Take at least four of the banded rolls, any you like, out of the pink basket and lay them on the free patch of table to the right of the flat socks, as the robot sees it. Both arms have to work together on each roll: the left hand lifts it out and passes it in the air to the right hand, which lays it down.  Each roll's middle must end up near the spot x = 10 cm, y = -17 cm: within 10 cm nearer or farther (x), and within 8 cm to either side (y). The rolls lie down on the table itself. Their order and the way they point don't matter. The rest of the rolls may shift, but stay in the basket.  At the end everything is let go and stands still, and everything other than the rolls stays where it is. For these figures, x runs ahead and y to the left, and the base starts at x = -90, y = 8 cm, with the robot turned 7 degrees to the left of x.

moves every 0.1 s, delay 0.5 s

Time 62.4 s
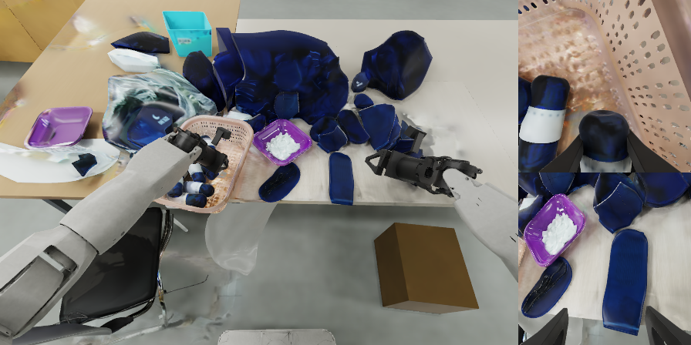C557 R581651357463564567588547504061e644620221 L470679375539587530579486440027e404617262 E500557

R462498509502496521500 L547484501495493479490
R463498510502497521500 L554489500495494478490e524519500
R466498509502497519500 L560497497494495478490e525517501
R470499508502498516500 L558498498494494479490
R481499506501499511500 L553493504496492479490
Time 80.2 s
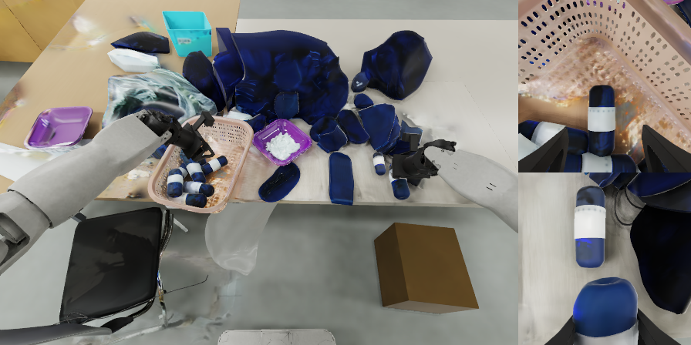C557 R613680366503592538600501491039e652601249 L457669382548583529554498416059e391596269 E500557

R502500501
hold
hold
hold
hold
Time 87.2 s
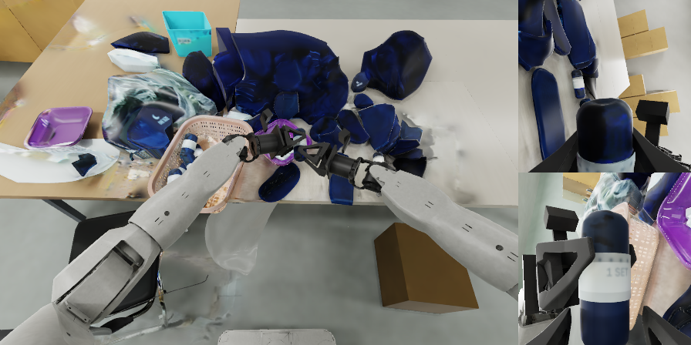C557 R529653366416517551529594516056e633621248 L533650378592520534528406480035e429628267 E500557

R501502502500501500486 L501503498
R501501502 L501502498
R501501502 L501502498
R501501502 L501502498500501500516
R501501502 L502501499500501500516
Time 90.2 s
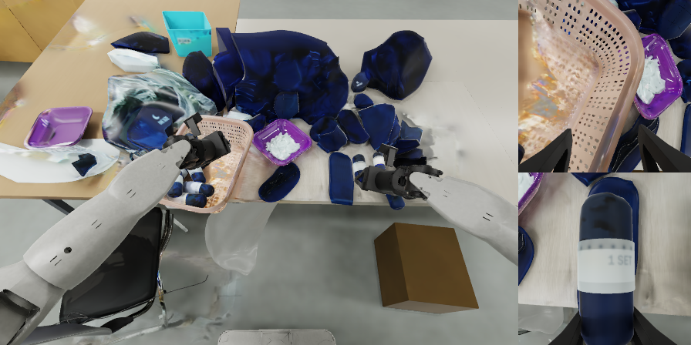C557 R582675354477583551595530495035e654604239 L470656372525573564587454518054e395618248 E500557

R509503500500500496490 L489508497499498503500
R507504500500500497490 L495503499
R506503500 L498502500
R504503500 L499502500
R503502500 L499502500
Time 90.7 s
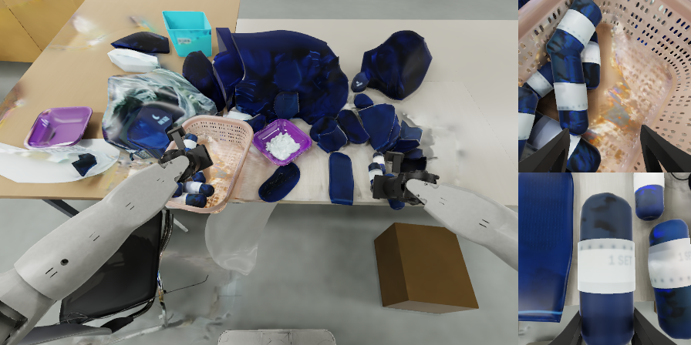C557 R595680351501588548599504491035e654604238 L451666368498577563591476533057e392616244 E500557

R503502501
R503502501
R502502500
R501501500
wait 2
R499511498 L497510503497498503500
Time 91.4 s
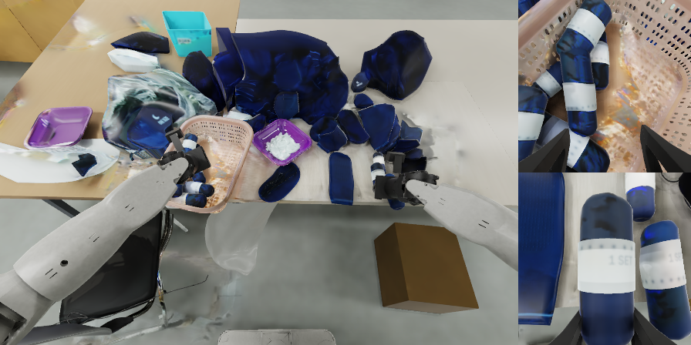C557 R596681351504587548600501490035e654605238 L449667368496577563591477534057e392616244 E500557

R498521496 L494519506494497505500
R497529494 L492532512489495506500
R495533492 L495536517487495507500
R496527495 L490537520488494507500e500459563
R498519498 L482539525489493509500e508467559
R499512501 L479540524491494508500e512476549
R499510501 L479541521494495507500e514485538
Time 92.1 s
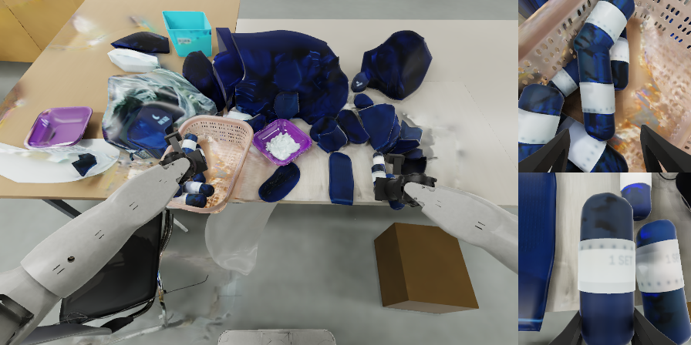C557 R598685351505587549600499490035e653606238 L445674368488581557591485539057e393616246 E500557

R499507502500501500514 L486534517497496504500e513493527
R498503501499500500514 L497521513
R498501501500500501512 L502508506500500499468
R498501500 L503503502500501499468
L502501501500500500481
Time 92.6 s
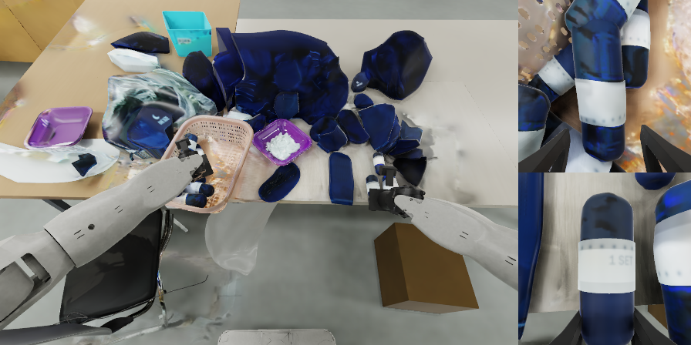C557 R597695348505588548600499491035e650609238 L444688371481587546590497544057e395610260 E500557

L501501500500500500487
L501502499500500500487
L501502499500500500487
R500489500
R500477500
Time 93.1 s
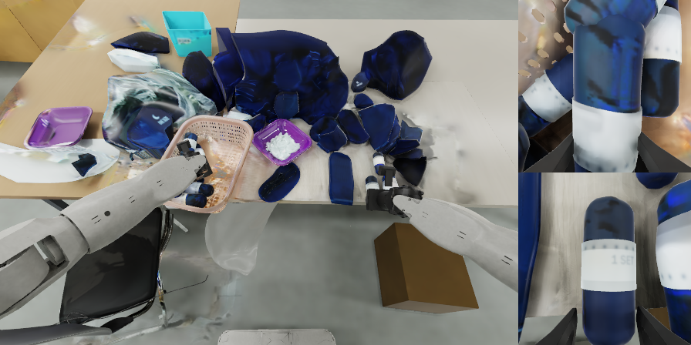C557 R597696348505588548600499490047e650610238 L441695375478587544589499546040e399609266 E500557

R495462503500499504506 L503489495
R495454507501498508506 L506477491e486487500
R489446512502496514513 L513461491501503494490e477479496
R484443513502494519511e513484496 L510451494502505490490
R480448514502494520513e508490498 L509448502505507485490
R477457514501495521508 L510453507506509483490
R470476508499493521507 L516461504505509482490
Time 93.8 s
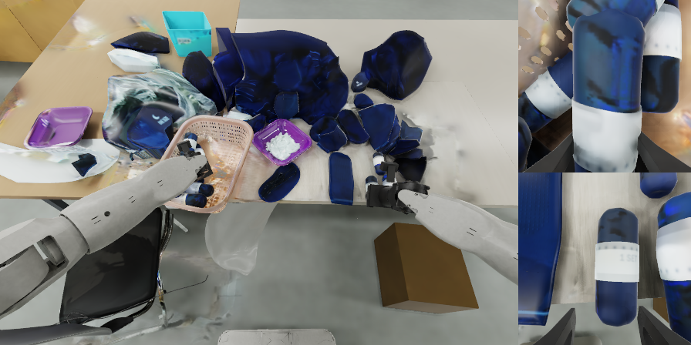C557 R594687348500588547599504491051e652607238 L443694374477587544589500546040e397608266 E500557

R468478515501494521500 L519464503505509482490
R467483521501495520500 L529469501505510481490
R463485523501495521500 L535473501505510481490
R461488523501495522500 L544482498505510481490
R461490522501494522500 L553489495505511481490e511522495
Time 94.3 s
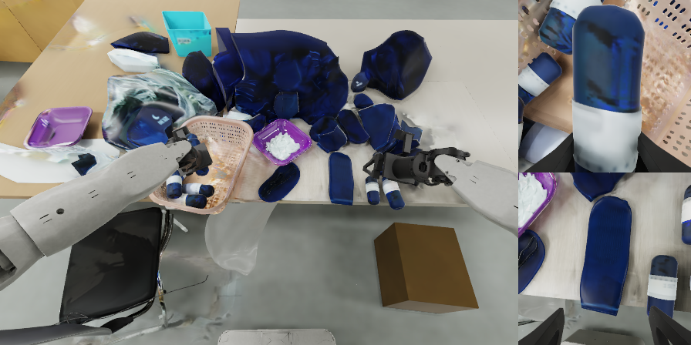C557 R583661356466581549592538501068e656601238 L451672372503587550591477534039e387599262 E500557

R462491522501494522500 L561495492504511481490e519531496
R461489524502495522500e475516525 L569501489504511479490
R462490523501495520500e475513527 L572505487503512480490
R465489523501495519500 L569502490504511481490
R472487521502496517500 L566498494505510481490e535534504
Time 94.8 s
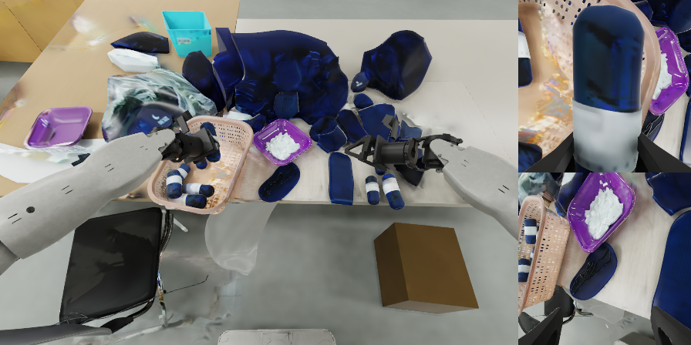C557 R566652365434560545571570510070e650607244 L467657374539574555583446515039e384597259 E500557

R476492515501497513500 L567493495505510480490e539535504
R485498508500498507500e492499514 L567495494504510480490
R492500505500499503500e500494511 L566503488503511482490
R499497504 L552502492503508486490
R506494507 L539498497503506489490
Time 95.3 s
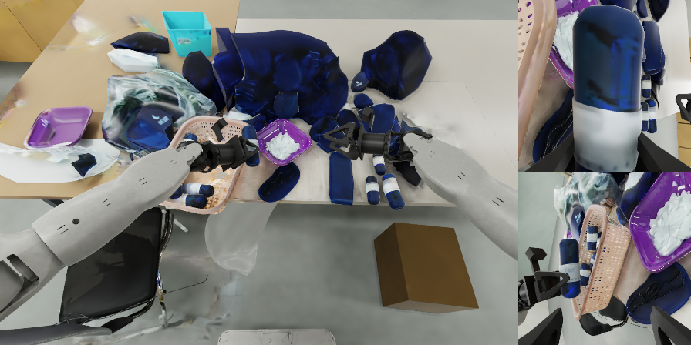C557 R549647375413531538540590517070e638614254 L499655370571551549561421495039e394609259 E500557

R505497504 L523497499502503493490e520513502
R503501501e506492504 L511496502501501496490e513509500
R502501501e506493504 L503498502
R504499503
R503497504
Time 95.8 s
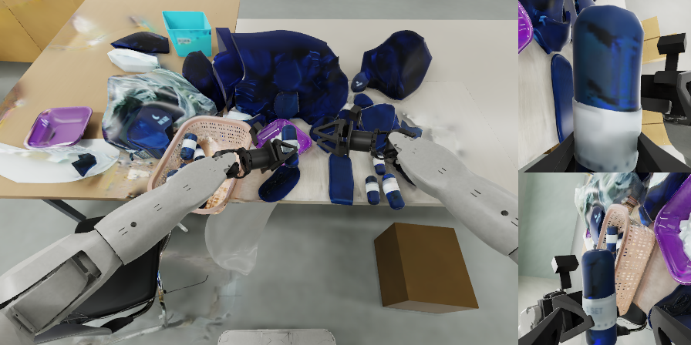C557 R542646377409522535530593519070e634615259 L528653367589524539533407481039e411621263 E500557

R499503499
R498506497
R500503499
hold
hold
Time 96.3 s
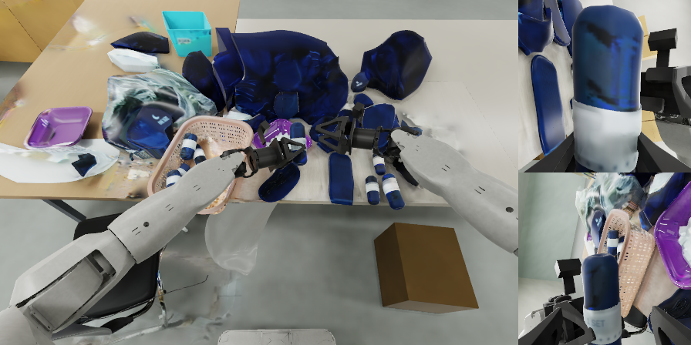C557 R543644378409522536530593519070e635613260 L532651368591519538528406479039e416624264 E500557

hold
hold
hold
R488502502501498500500
R476504505502496500500
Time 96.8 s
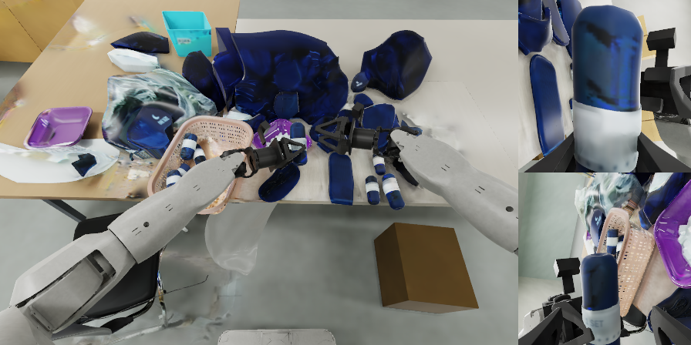C557 R543645378409522536531593519070e635612261 L532651368591518538528406479039e416624264 E500557

R464506507503495500492
R455503506503494501492
R462503503502496501492
R472503503
R486504501500500500464e496499507
R496503501500500499466e501496505
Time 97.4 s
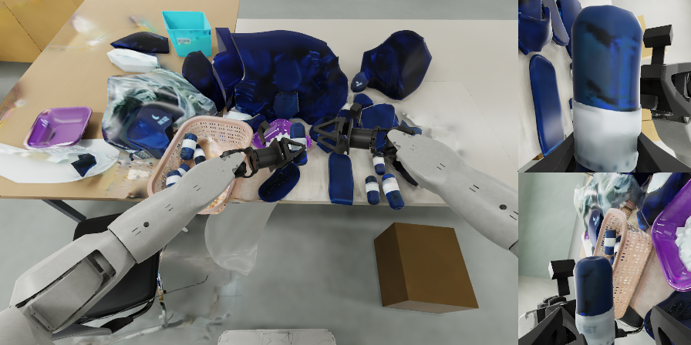C557 R541647379409523535531593521069e633613263 L532651367591518538528406479039e416624264 E500557

R501499502500500499480
R502498502501500499487
R502498502501500500487
R502499502501500500487
R501500502
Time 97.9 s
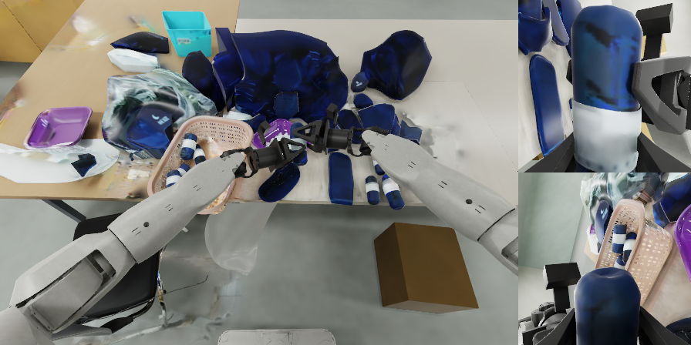C557 R526649379407520531528593524043e625616268 L532651367591518538528406479039e416624264 E500557

hold
L500501500500500500516
L500501500500500500516
L500501500500500500513
R499501499
R497501498
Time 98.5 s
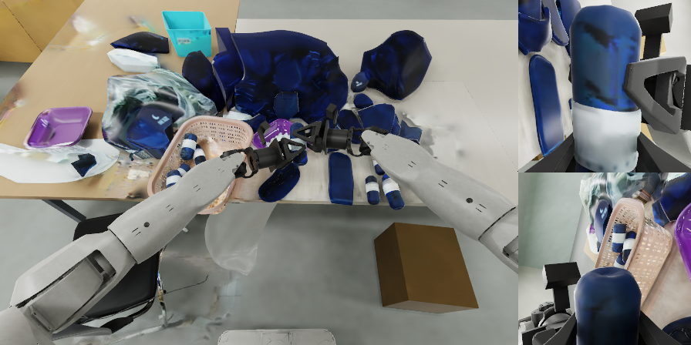C557 R526649379407520530528593524039e625615269 L532651367591518538527406479039e416624264 E500557

R497502498
R498502498
R513499498499500499490 L489498499
R527497499499500497490 L477495498
R542506503497502489490 L461492498500499507500
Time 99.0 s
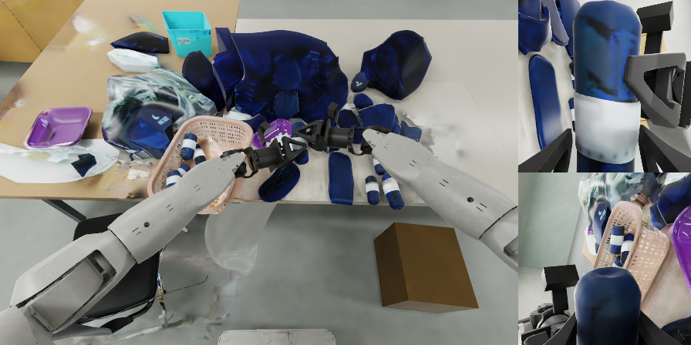C557 R527648380407521531529592524039e626614269 L532651367591518537527406479053e415623263 E500557

R549514509497505482490 L452491499501497514500
R547517511497505479490 L451489498502496518500
R540515509496504480490e517480505 L456486498503496518500e468483488
R538516510496504479490e514480508 L465487499503497515500e477487491
R538515511496504479490 L471491498502497513500
R539513512497504479490 L483500494500499509500
R539516511496504479490 L490500495500500505500
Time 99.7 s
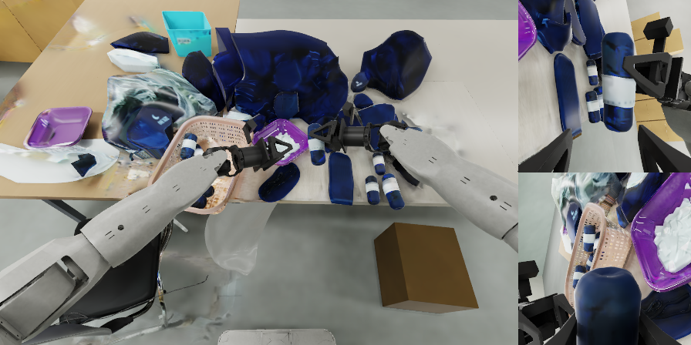C557 R543653382414539534547586519039e633610267 L519650366587530539540411480053e406619260 E500557

R541519511496505478490 L495499499
R541521510496505479490e500487513 L498501500
R538519510496504479490e498486515
R539515514496504479490
R540512517497505479490
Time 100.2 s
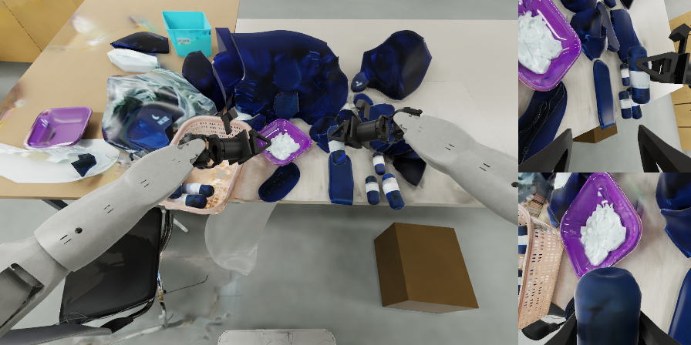C557 R561662387438569536576564509039e637602270 L504644365576547545560423480053e395612257 E500557

R537515514497504479490
R527517508496503482490
R521516507496502485490e487495517
R513511505498501490490e492492514
R508501508500501494490
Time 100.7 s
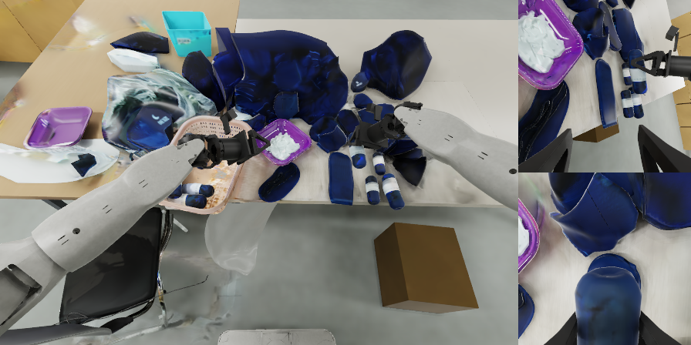C557 R584673391473590533595530497039e636597275 L503645365575548545561423480053e394612257 E500557

R505495510501501497490
R505499506500501497490
R501502501
R498502500e501495504
R498501500e501495503
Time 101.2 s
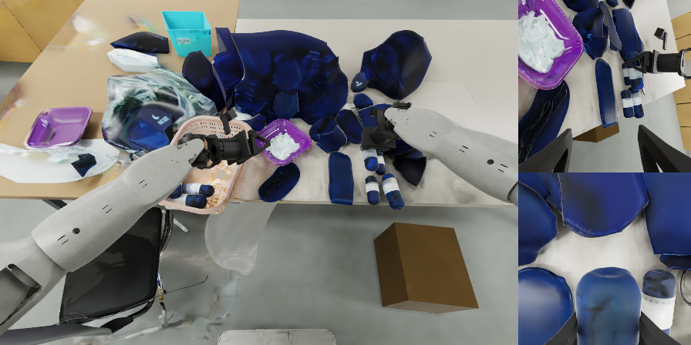C557 R596682393499596528600503492039e632595281 L503645365575548545561423480053e394612257 E500557

R500498502
R500496504
R500502499
R500504497
R500503499
